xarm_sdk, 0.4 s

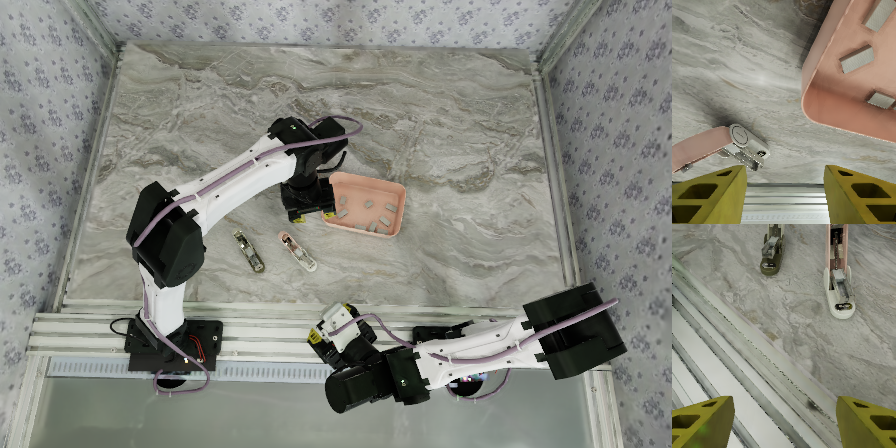R 31 -21 74, 56 58 -59, 69 -72 -5, 54. L 249 12 95, -21 -13 -97, 20 -98 9, 40. Camera -31 -37 909, 31 0 -95, 3 -100 0
right.set_servo_cartesian([31.3, -20.9, 74.0, -174.9, -53.6, 39.9])
right.set_gripper_position(495)
left.set_servo_cartesian([248.7, 12.1, 95.5, 174.7, 13.5, 10.2])
left.set_gripper_position(361)

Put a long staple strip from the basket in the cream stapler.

right.set_servo_cartesian([54.7, -54.9, 78.1, -181.2, -54.3, 37.6])
right.set_gripper_position(497)
left.set_servo_cartesian([271.4, -21.7, 76.5, 177.6, 7.4, -28.2])
left.set_gripper_position(255)
